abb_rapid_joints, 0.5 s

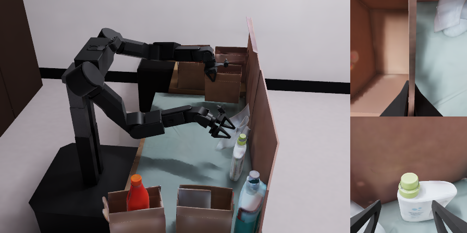R joints -35 -14 4 -65 14 -27 33, 659 -136 150, 90 -28 -34, -30 -95 0, 75. L joints 57 -40 -47 75 57 19 -88, 566 326 176, 24 -2 -97, -7 -100 1, 4. Camera 542 -1551 1193, -9 82 -56, 99 10 0
T_ROB_R: MoveAbsJ [-35.4,-13.7,4.4,-65.3,14.4,-26.5,33.1], vmax, fine, tool0;
T_ROB_R: g_MoveTo 75.1;
T_ROB_L: MoveAbsJ [57.1,-39.8,-46.6,75.1,56.6,18.7,-88.5], vmax, fine, tool0;
T_ROB_L: g_MoveTo 3.5;

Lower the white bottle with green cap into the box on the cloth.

T_ROB_R: MoveAbsJ [-44.9,-9.9,5.4,-45.9,3.9,-28.7,22.4], vmax, fine, tool0;
T_ROB_R: g_MoveTo 35.3;
T_ROB_L: MoveAbsJ [57.2,-43.2,-54.4,88.1,62.0,21.5,-86.8], vmax, fine, tool0;
T_ROB_L: g_MoveTo 0.0;
